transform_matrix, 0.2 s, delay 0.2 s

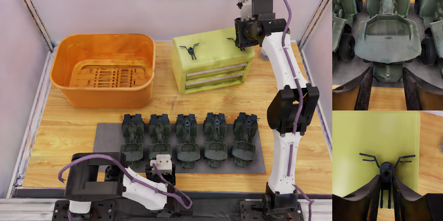R 567 -238 209, 69 17 -70, 23 -97 -1, 16. L 149 55 40, 96 4 -28, 4 -100 -1, 42. Camera -183 21 969, 51 2 -86, 1 -100 -1
right matrix: 0.685 0.233 0.690 0.567 0.157 -0.972 0.173 -0.238 0.712 -0.010 -0.703 0.209; gripper: 0.016
left matrix: 0.279 0.040 0.959 0.149 0.005 -0.999 0.040 0.055 0.960 -0.006 -0.279 0.040; gripper: 0.042

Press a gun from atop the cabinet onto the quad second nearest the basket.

right matrix: 0.680 0.233 0.695 0.564 0.157 -0.972 0.173 -0.238 0.716 -0.009 -0.698 0.221; gripper: 0.000
left matrix: 0.279 0.042 0.959 0.149 0.010 -0.999 0.041 0.055 0.960 -0.002 -0.279 0.040; gripper: 0.029
